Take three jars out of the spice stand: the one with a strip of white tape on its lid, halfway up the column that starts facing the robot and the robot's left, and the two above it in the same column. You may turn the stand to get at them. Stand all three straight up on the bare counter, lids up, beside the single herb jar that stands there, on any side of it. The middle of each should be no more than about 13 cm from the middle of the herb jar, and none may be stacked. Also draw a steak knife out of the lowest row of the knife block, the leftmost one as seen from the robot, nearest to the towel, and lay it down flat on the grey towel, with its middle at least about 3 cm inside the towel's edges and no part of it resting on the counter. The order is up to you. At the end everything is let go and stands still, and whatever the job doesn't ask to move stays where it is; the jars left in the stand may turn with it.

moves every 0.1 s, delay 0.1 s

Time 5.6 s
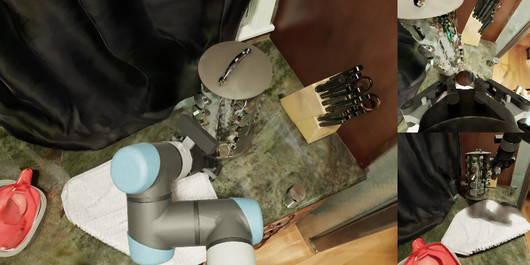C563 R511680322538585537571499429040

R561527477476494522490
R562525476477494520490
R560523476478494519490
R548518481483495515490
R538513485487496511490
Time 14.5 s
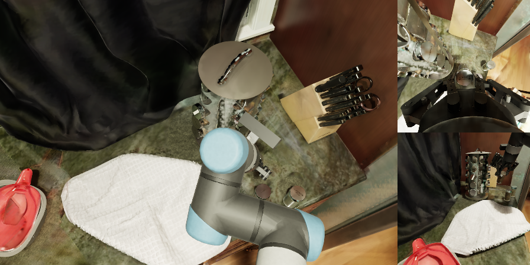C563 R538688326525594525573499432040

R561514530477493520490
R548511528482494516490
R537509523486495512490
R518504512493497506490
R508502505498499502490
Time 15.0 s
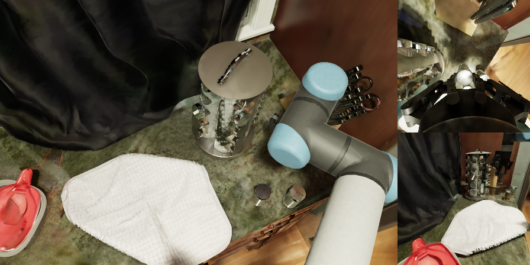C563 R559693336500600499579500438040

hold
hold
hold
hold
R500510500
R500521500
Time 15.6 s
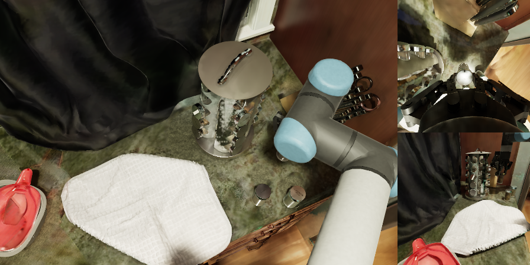C563 R559694336500600500579500438040

R499539500
R500549500
R500549500
R499541500
R499529500
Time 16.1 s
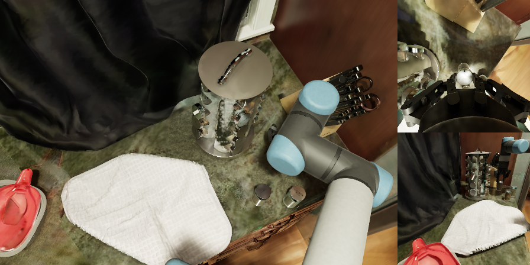C563 R559712336500600501579500438040

R499522500
R499511500
R499506500
R499502500
R499502500
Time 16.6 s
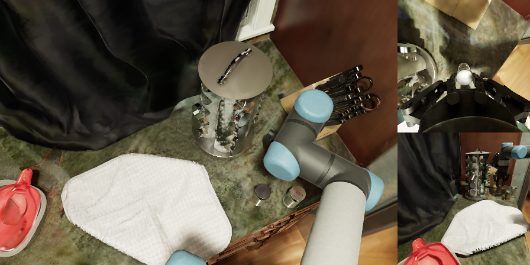C563 R559717336500600500579500438040

R499502500
hold
R499501500499500500519
R499501500499500500519
R500500500500500500519
R500500500500500500513
hold
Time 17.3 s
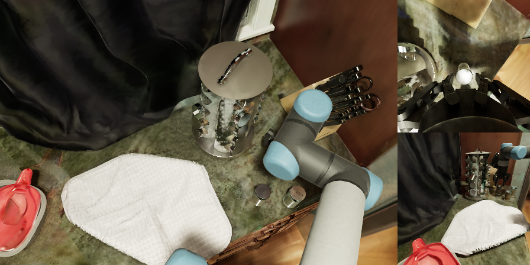C563 R559718336500600500579500438059

hold
hold
hold
R501487500
R501474500
R489460494506501496500
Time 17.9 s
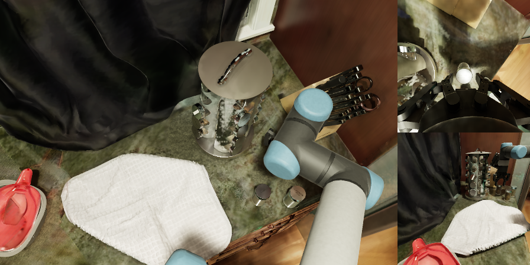C563 R559714336500600499579500438060

R477455487511503492500
R459463477518505485500
R449476472522506481500
R440485473525507478500
R439484478525507478500
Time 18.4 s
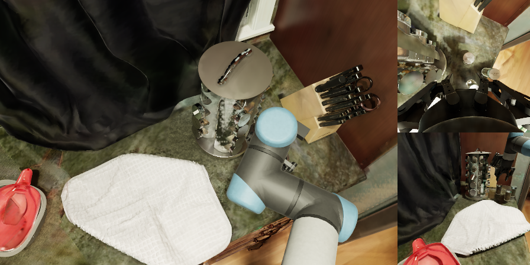C563 R541700327524594525574499433060

R437485487524506478500
R435485493523506478500
R433486506523506477500
R433486514523506477500
R437488529521506477500
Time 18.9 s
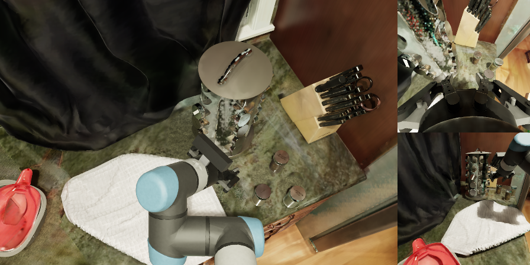C563 R511693327558563551566499425060

R441488538520506478500
R450490549517505479500
R456492552516504481500
R469494545512503486500
R477496535509503489500
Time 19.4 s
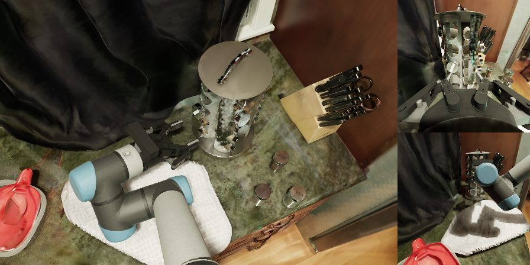C563 R489688348577526558560500420060

R489498518504501495500
R495501508
hold
hold
hold
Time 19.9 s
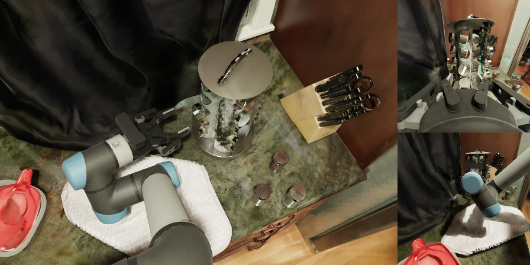C563 R487688353579520558559501419060

R508502506
R517504513499501500500
R527507521
R531508525
R528508522
R521506517
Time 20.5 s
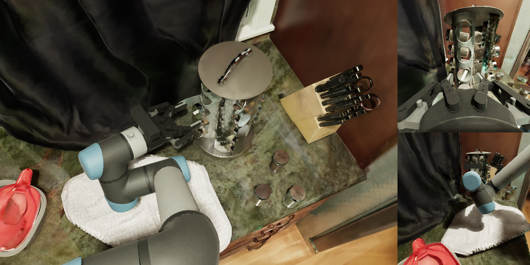C563 R497690361579521557559500419060

R511504508
R505502504
R501500501500501500460
R501500501500501500460
R501501500500500500460
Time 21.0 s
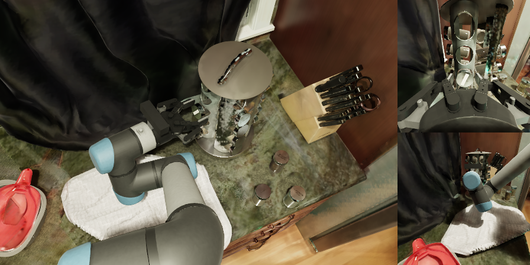C563 R500691363580521557558500419043

R501501500500500500460
R501501500500500499460
R500500500500500499460
R500500500500500500460
R490498493
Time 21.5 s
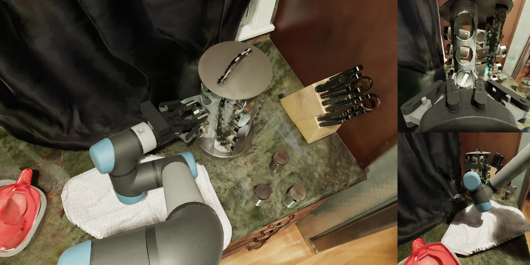C563 R500691363580520557558500419040

R481495485
R467491475
R460489470
R458488463499499501490
R462488459498499503490
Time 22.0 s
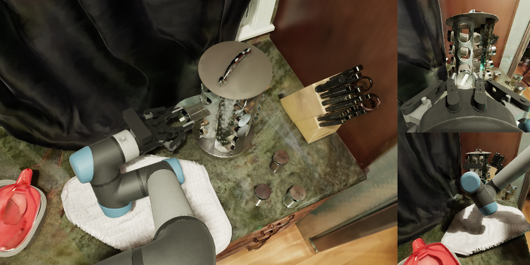C563 R487688353580521557558499419040

R493492453491497512490
R522497449485495520490
R546501451481494525490
R550502457481494525490
R555502466480495524490
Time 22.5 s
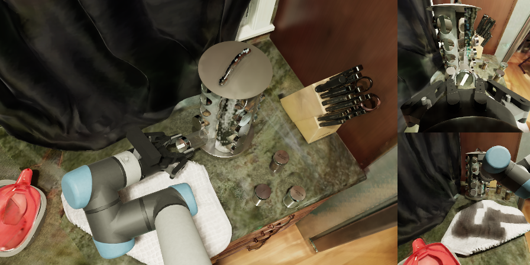C563 R495689331565556552564499423040

R557502471479495524490
R559502482479494524490
R559502488479494523490
R559502498478493522490
R559502503478493521490
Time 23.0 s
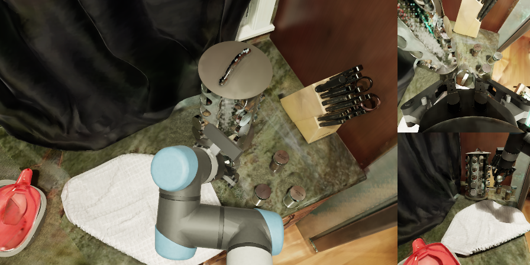C563 R521691322532590530570499429040

R558502510478493521490
R555503513479493520490
R544502513483494515490
R535502512487495511490
R518500507494497505490
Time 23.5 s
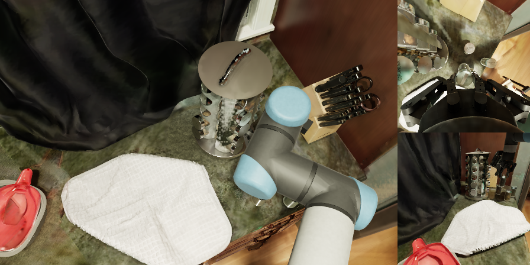C563 R543693325502600502577500436040

R509499505498498502490
R501499501
R501498502
R501498501
R501498502
hold
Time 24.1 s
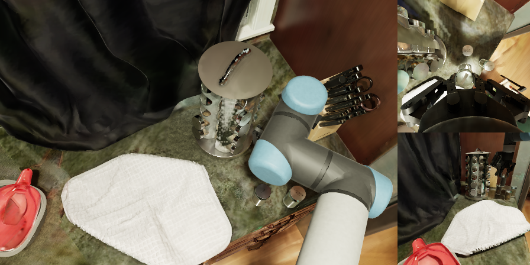C563 R546693326500600500578500437040

hold
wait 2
R500511500
R500522500
R500540500
R500550501
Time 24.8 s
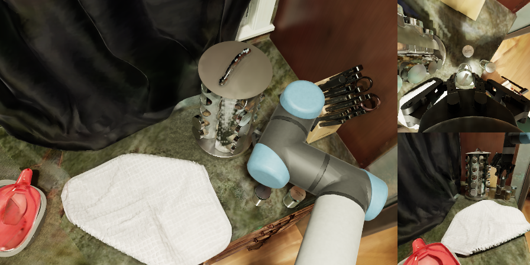C563 R546700327501600501578500438040

R500550500
R500542500
R499529499
R499522499
R499512499
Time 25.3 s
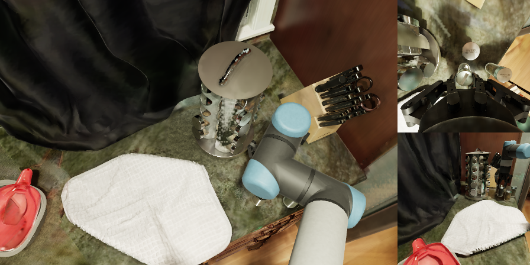C563 R546716327501600501578500438040

R499507499
R499503499
R499503499
hold
R500501500499500501519
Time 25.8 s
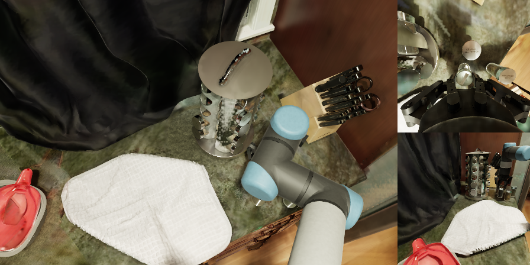C563 R546718327500600500578500438040

R500500500500500501519
R500500500500500500519
R500500500500500500513
hold
hold
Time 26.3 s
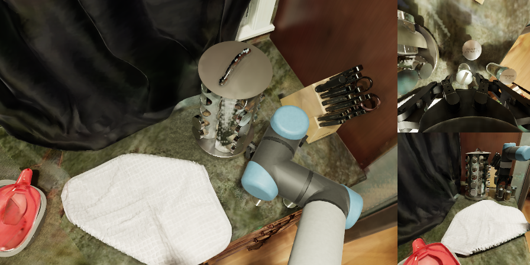C563 R546718327500600500578500438060

hold
hold
R501488500
R501476500
R509458501503498498470
R516449502506496497470
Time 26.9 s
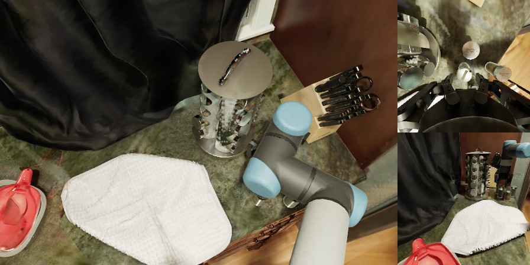C563 R546711327500600500579500438057

R536448503514491493473
R549454504518488491487
R559459504522485489500
R558460505521485489500
R558462509522483491500
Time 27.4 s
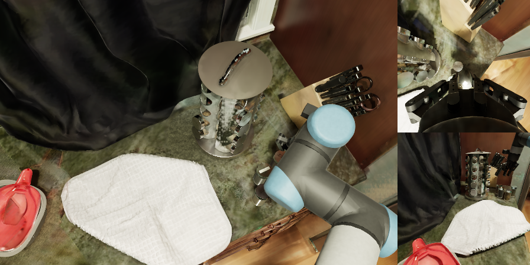C563 R568690328511595528589503455030

R557464513521482493500
R553471522520480498500
R550476530518479502500
R538486530513482505500
R527492526509486506500
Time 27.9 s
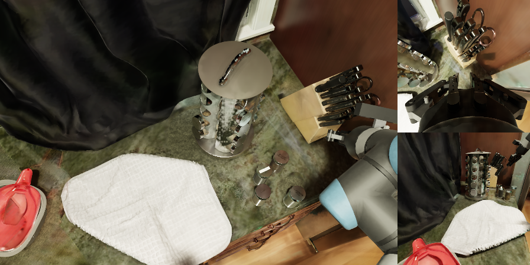C563 R591677338500582558598510486030

R512498514504493504500
R505499506502497501500
hold
hold
hold
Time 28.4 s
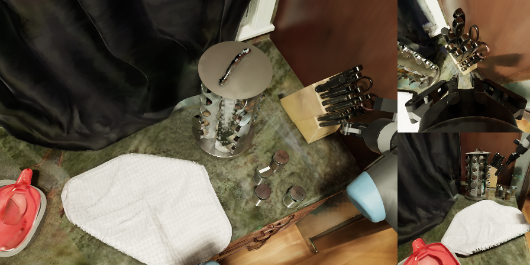C563 R594677342494579561599513492030

hold
R500504502506501500500
R500507504512501500500
R500511506518501500500
R500512506520501500500
R500513506521501500500
